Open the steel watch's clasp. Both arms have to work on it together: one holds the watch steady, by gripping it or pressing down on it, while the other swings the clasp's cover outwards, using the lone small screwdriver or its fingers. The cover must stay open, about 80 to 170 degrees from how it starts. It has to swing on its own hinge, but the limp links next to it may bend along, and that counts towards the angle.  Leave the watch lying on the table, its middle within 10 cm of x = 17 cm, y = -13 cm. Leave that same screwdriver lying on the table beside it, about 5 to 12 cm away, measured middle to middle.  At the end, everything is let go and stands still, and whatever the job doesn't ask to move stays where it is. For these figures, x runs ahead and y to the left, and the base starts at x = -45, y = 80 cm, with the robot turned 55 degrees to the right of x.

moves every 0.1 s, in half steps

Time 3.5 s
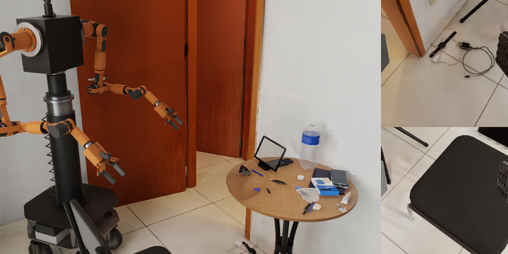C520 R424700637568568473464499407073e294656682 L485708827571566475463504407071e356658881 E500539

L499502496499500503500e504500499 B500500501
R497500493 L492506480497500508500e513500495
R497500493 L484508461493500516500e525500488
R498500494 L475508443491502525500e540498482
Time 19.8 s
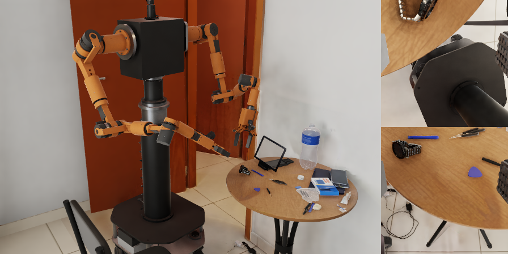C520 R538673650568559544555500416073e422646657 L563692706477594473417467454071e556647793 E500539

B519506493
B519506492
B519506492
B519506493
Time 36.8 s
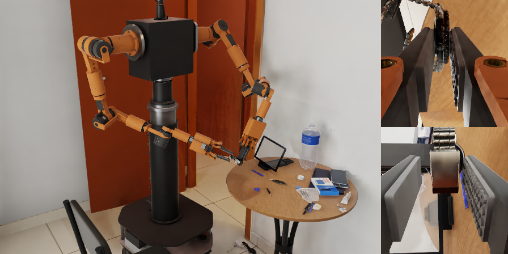C520 R549694685592536485462592487032e399652719 L560695684462591486585541533011e595625773 E500539

R498498496514466505505
R499498499514464505500e497532388
R498498496513464504500e502528374
R498502496512464505500
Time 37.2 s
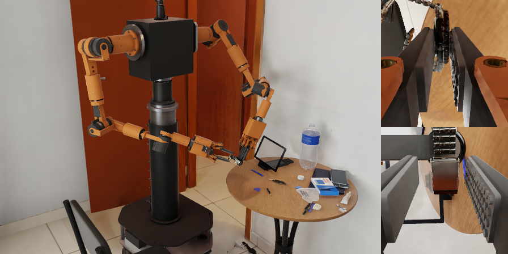C520 R548693685591539514462592488034e399657698 L560695684462591486585541533011e595625773 E500539

R497500494514464505500
R498496496514464505500
R497498494514464505500
R498498496514464505500
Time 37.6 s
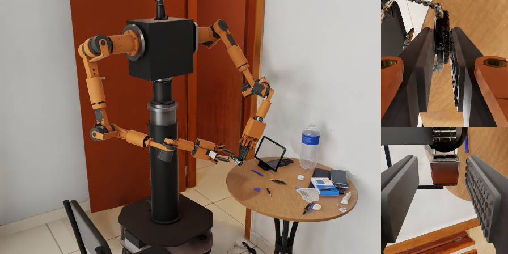C520 R548693685581540542462592487034e408658678 L560695684462591486585541533011e595625773 E500539

R500496494514464505500
R501494496514464505500
R501494496509480503495
R503494497501496499495
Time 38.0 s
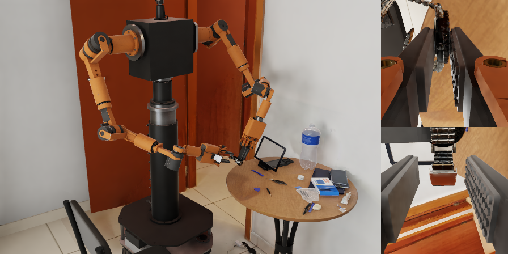C520 R547693684571538560462591487032e418654665 L560695684462591486585541533011e595625773 E500539

R500500500500500500493
R500500500500500500493
R500500500500500500493
R500500500500500500493
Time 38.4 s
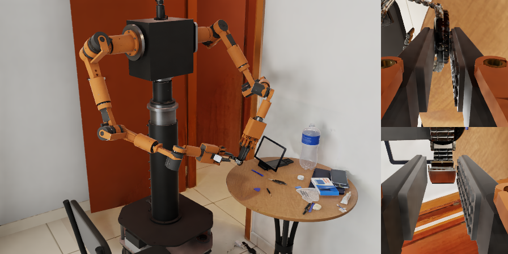C520 R547693684571538560462591487021e418654665 L560695684462591486585541533011e595625773 E500539

R499500499500500500493
R500500500500500500493
R500500500500500500493
R500500500500500500495
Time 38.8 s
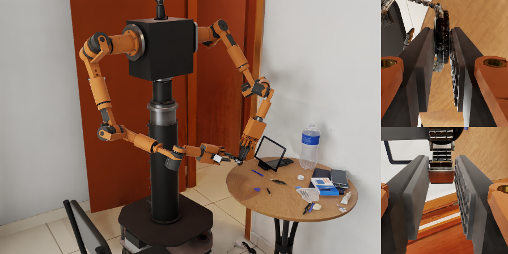C520 R547694684571538560462591487018e417654666 L561695684462591486585541533011e595625773 E500539

R500500500500500500495
R497500500494516497507
R494498500487532496500
R490500505486536495500
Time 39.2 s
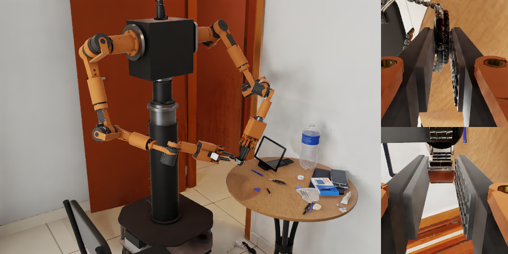C520 R547693684579540546462591486018e409657674 L561695684462591486585541533011e595625773 E500539

R492502503486534495500
R492500506486536495500
R493500507486536495500
R493500507486536495500
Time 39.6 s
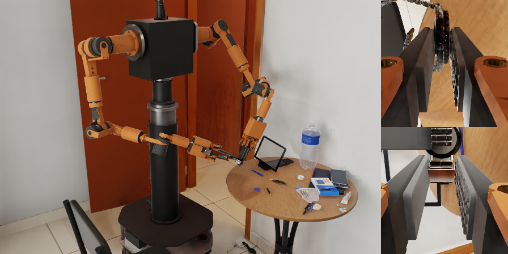C520 R546693685590540519462591486019e398658693 L561695684462591486585540533011e595625773 E500539

R493502507487536496500
R495498509486536495500
R495498509487536493500
R496500507486536495500
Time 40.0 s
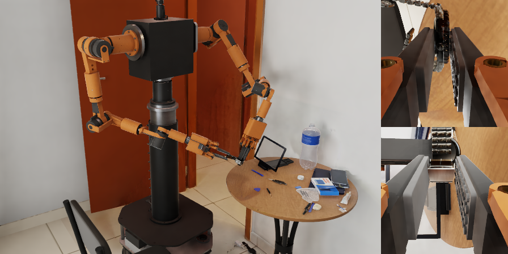C520 R545693685592537489462591486019e394654714 L561696684462591486585541534011e595625773 E500539

R496500507487536496500
R497498509494520497514
R497500506500504500511
R500498500500500500508
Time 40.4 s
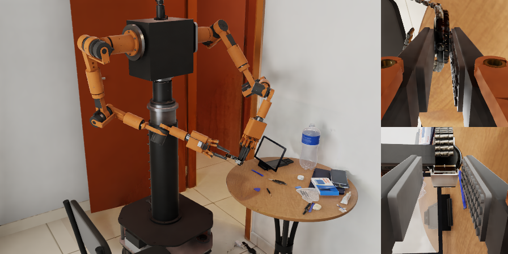C520 R545692686591535476462591487028e395650725 L561696684462591486585541533011e595625773 E500539

hold
hold
hold
R494498500
R489496503
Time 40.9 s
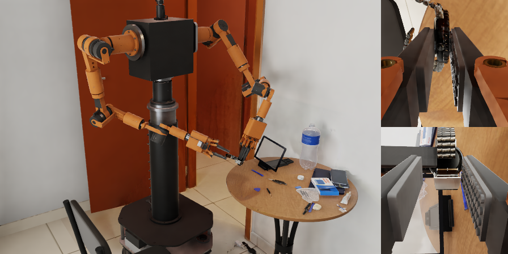C520 R544691686591534476462592487028e394650726 L561696684462591486585541533011e595625773 E500539

R487496505
R487498505
R492498503
R493498502500500500508
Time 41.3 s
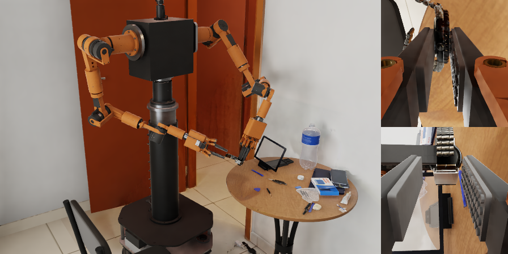C520 R542691687591534476462592487029e392649727 L561696684462591486585541533011e595625773 E500539

R492496500500500500508
R492496503500500500506
R492498503
R493498502
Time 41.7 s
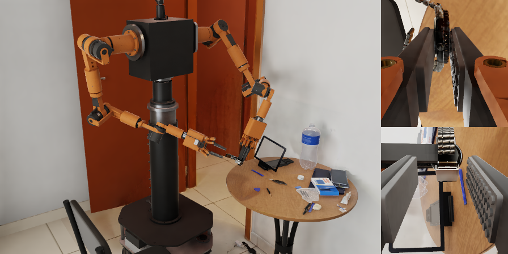C520 R540690687591534476462592487035e391649728 L561696684462591486585541533011e595625773 E500539

R493498502
R492498503
R492498503
R492498500
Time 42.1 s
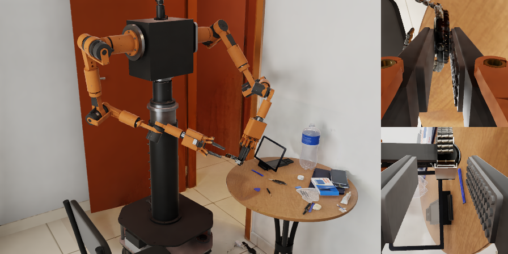C520 R539689688591534476462592487035e389648728 L561696684462591486585541533011e595625773 E500539

R493496502
R493498502
R492498503e488502495
R493498502
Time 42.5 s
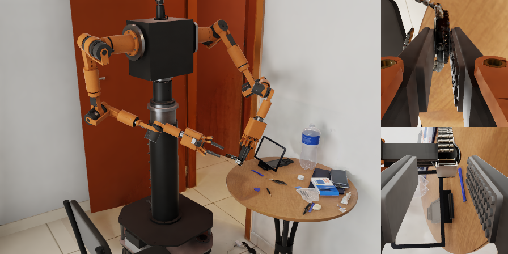C520 R537689688591534476462592488035e387648728 L561696684462591486585541533011e595625773 E500539

R497500500
hold
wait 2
L504500496507484501500
L507500493514470502500
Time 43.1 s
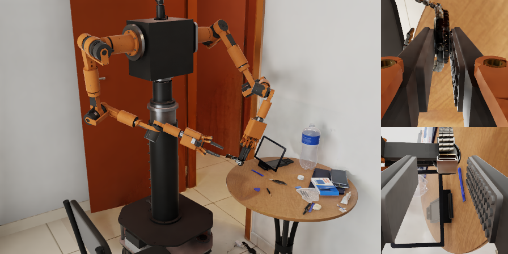C520 R537689688591534476462592487035e387648728 L562696684463592487582539542011e594625772 E500539

L508500491514466502500
L508500491514466502500e483512492
L510502493513468501500e481514491
L507500493513466498500
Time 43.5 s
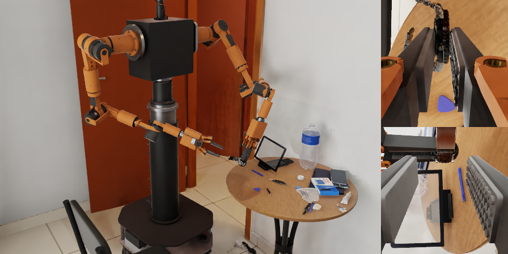C520 R537689688591534476462592487035e387648728 L564696682465593487567534566011e591626770 E500539

L507500493514466494500
L508502491514468491500
L508502491514470488500
L508500494514470488500
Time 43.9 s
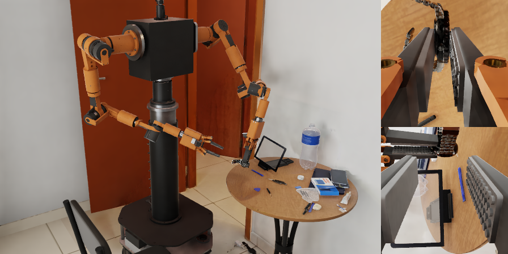C520 R537689688591534476462592487035e387648728 L566696681475596489549522584011e588627766 E500539

L507500493512468490500
L508502491514468491500e471506473
L508502491511466494500e469508477
L507502493507464495500
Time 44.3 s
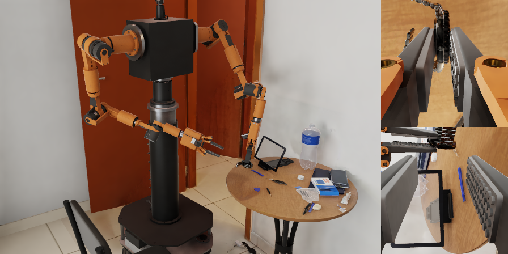C520 R537689688591534476462592487035e387648728 L568697679483598493526512596011e583627761 E500539

L508502491507464495500
L508502491508466497500
L507502493507466498500
L508502491507464498500
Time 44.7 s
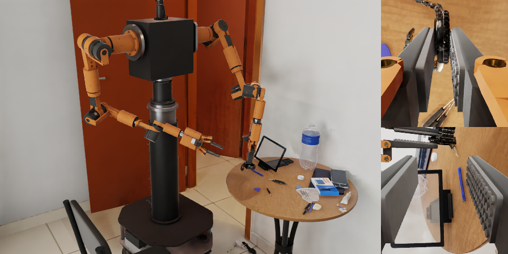C520 R537689688591534476462592487035e387648728 L570698678487599494499506600011e580628759 E500539

L508504491506464500500
L507504493506464500500
L508504491506464500500
L508504491506462500500
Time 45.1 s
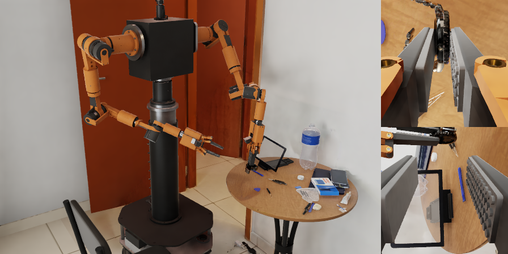C520 R537689688591534476462592487035e387648728 L571698676488599495471501596011e577628756 E500539

L507504493503462500500
L507506493503464500500
L508508491504464501500e501494493
L508506491503464503500e505490494
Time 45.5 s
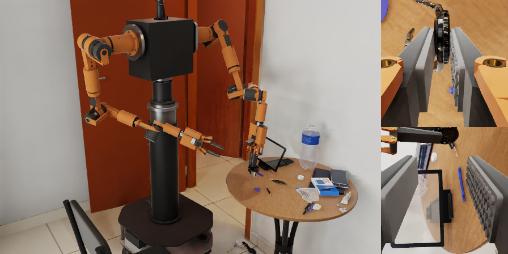C520 R537689688591534476462592487035e387648728 L573700674489599495445498584011e575628755 E500539

L510506493503464503500
L510506493504464501500
L510506493504464501500
L508508491503464503500
